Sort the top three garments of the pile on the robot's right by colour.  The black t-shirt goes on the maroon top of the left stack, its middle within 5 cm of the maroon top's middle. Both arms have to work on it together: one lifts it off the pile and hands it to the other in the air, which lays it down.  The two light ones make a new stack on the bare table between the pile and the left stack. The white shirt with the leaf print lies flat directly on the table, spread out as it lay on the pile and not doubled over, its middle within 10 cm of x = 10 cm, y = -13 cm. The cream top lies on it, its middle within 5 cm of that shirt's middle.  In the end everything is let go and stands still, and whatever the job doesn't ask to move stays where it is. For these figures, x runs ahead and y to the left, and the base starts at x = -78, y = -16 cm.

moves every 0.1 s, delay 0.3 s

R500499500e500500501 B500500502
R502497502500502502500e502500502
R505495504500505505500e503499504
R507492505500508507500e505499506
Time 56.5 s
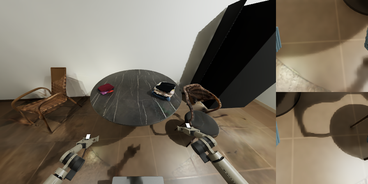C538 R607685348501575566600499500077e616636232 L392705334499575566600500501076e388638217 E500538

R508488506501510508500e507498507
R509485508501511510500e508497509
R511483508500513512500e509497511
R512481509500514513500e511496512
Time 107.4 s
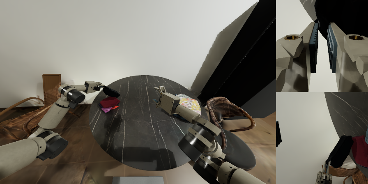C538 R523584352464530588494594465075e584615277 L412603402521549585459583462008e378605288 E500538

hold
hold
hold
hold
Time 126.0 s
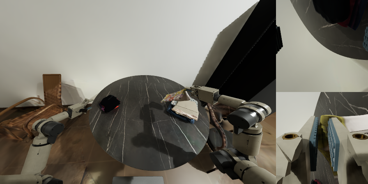C538 R588588371471534589536590477009e617620275 L395628371524543587462587468074e381635251 E500538

R411509507500487501492e478497506
R392513501500484502492e473495508
R380515492500483501492e469494508
R377519481500482500492e467493508
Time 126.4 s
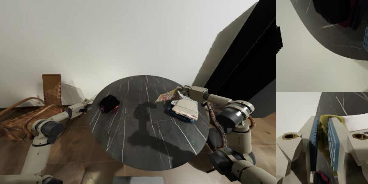C538 R569589373462533587537591482009e613619276 L395628371524543587462587468074e381635251 E500538

R382519471501482501492e467493505
R395520465500484500492e469493503
R413518465500486499492e473492503
R436513470501489500492e480494501
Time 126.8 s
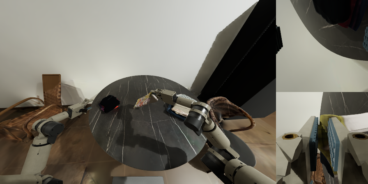C538 R524595370443532576538592491009e601617279 L395628371524543587462587468074e381635251 E500538

R464509481501494500492e489497500
R487504493e495499500
R498501499
hold
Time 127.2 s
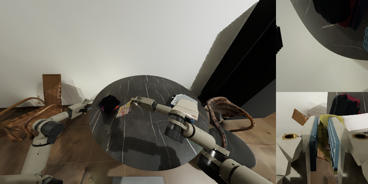C538 R485603354428531562539592500009e590614280 L395628370524543587462587468074e381635251 E500538

hold
hold
R511505502499500499492e508502499
R540516506498500497492e527511494
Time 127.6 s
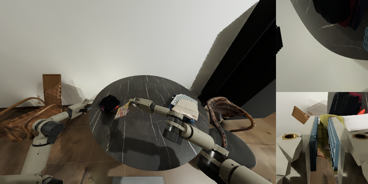C538 R483603353427531561539592500009e590614279 L395628371524543587462587468074e381635251 E500538

R570525506499500495492e546520485
R584526502500501494492e555521478
R578521496501500494492e551516476
R551513494501500496492e534509482
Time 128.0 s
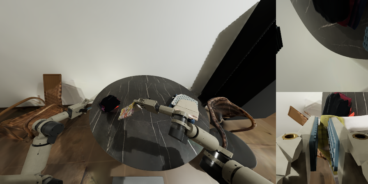C538 R495608355428534560542591499009e597617278 L395628370524543587462587468074e381635251 E500538

R520505498e514503493
R504501500
hold
hold
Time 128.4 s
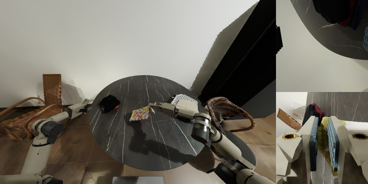C538 R520615354431538561548587500009e614623270 L395628371524543587462587468074e381635251 E500538

hold
R504504500500499497492
R508509500500499495492
R509510500500500495492
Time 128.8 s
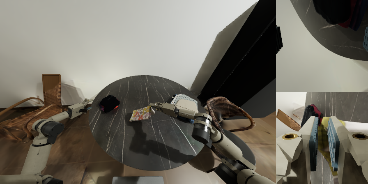C538 R521616354431539561549587500009e615623270 L395628371524543587462587468074e381635251 E500538

R510510500500500495492
R510510500501500494492
R507508500500500495492e499502498
R507508500500500496492e498502498
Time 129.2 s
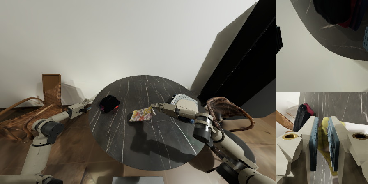C538 R525619354433543561554584500009e617622270 L395628371524543587462587468074e381635251 E500538

R509509500500500495492
R510510500500500494492
R509510500500500495492
R510511500500500495492
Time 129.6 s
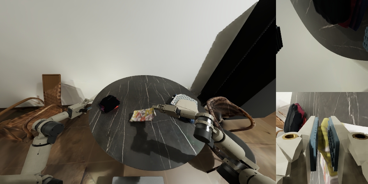C538 R528623354437548561561580501009e618622270 L395628371524543587462587468074e381635251 E500538

R508508500500500496492
R507508500500500496492
R509510500500500494492e497502498
R510510500500500494492e497503498
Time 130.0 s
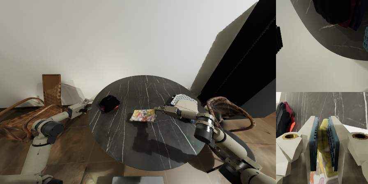C538 R532627354441552561566575501009e620621270 L395628371524543587462587468074e381635251 E500538

R509510500500500495492
R510511500500500494492
R507508500500500496492
R505509501500500497492
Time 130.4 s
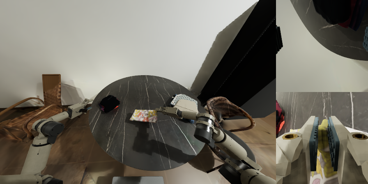C538 R536631354445557561572569501009e620622270 L395628371524543587462587468074e381635251 E500538

R505513500500500496492
R504514500500500496492
R504515499500500496492
R505519499499500495492
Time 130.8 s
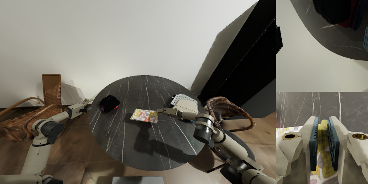C538 R539634354448560561576565501009e621621269 L395628371524543587462587468074e381635251 E500538

R504524499499499495492e494507493
R502528500499499495492e494510491 L499502500
R501531499499500496492 L499502500
R501532498499500496492 L500502500
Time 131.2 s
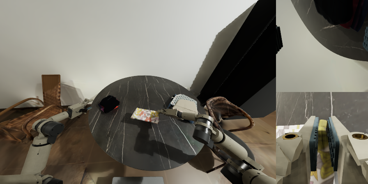C537 R541636355452562562580560502009e621621270 L395627371524542587462587468074e381635252 E500538

R503525497498500495492 L500502499
R504515500499500496492
R503515500500500496492
R504515499500500495492
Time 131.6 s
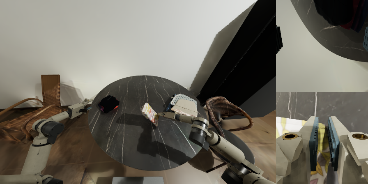C538 R543646355456566561584555501009e620624267 L395627371524543587462587468074e381635252 E500538

R504516499500499496492
R504516500500499496492
R504515499499500495492
R502509499499500497517
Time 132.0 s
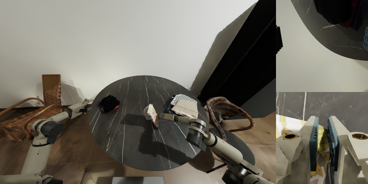C538 R544651355460568562587550501009e619624266 L395627371524542587462587468074e381635252 E500538

R500504499500499499517
R500502499500500500513
hold
hold
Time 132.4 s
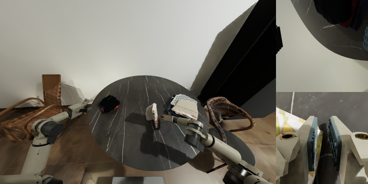C538 R546656355463570561589546501011e619625266 L395627371524543587462587468074e381635252 E500538

hold
hold
R502495500
R504490500
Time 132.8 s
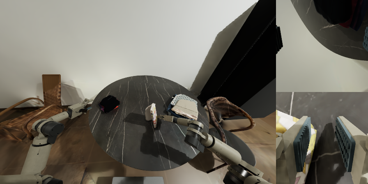C538 R546656354463570561589546501024e619625265 L395627371524543587462587468074e381635252 E500538

R504488501
R504488501
R504488500500499500540
R504487500500499500540
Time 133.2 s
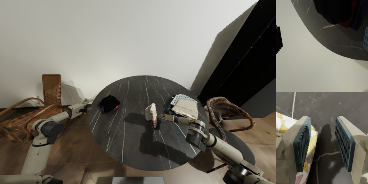C538 R547654354463570561589546501024e620624266 L395628371524543587462587468074e381635252 E500538

R504487501500500500540
R504488501500500500521
R504488500500500500509
R505487500
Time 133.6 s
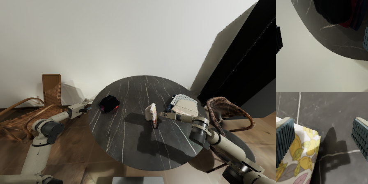C538 R549648354463570561589546501060e621622268 L395628371524543587462587468074e381635252 E500538

R505487501
R502492501e494502501
Re493505498
hold
